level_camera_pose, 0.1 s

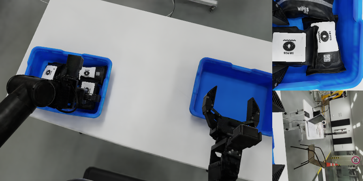R 281 731 237, 27 18 95, 95 9 -29, 103. L -192 992 291, 14 96 24, 97 -9 -22, 84. Camera 1013, 0 95 30, 100 0 0
R570683309527518595595509471103 L452748323514596524597491478084

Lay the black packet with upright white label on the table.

L452748323514596524597491478043
